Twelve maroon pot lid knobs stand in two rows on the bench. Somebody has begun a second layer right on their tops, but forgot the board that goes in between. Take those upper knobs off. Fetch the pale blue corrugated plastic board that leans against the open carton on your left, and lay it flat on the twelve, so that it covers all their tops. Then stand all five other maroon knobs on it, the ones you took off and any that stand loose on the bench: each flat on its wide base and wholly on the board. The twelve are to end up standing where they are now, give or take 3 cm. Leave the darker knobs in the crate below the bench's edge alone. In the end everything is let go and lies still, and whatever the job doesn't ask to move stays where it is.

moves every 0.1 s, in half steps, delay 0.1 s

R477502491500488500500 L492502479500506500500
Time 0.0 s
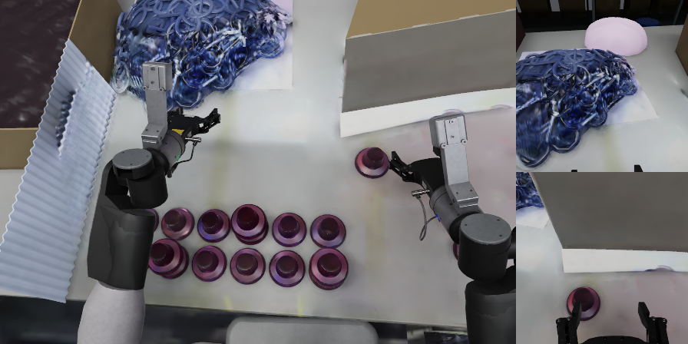C565 R559678337492557582599496512070e572672209 L452677366516557581598497482071e423667239

R454502483498476500500 L483502458500512500500
R422506468498460498500 L464506426498520502500
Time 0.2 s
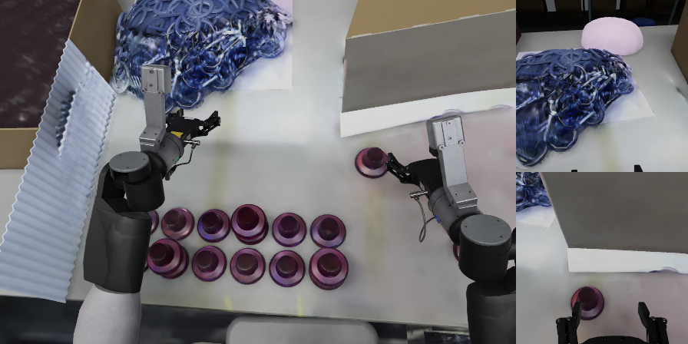C565 R554678335485557581598497520070e575671209 L451677362520557580597497478071e418666235

R399506461498448498500 L457508400498528504500
R392510454496442496500 L445510387499528506500
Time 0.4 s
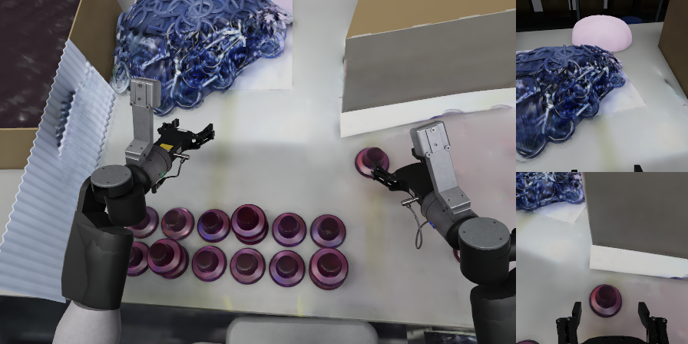C565 R543679331470558576592498538070e582668209 L447677353528557577595497468071e409663227

R392508456498442496500 L447514383497530506500e389414388
R395508457498444496500 L445514383497530506500e403398392
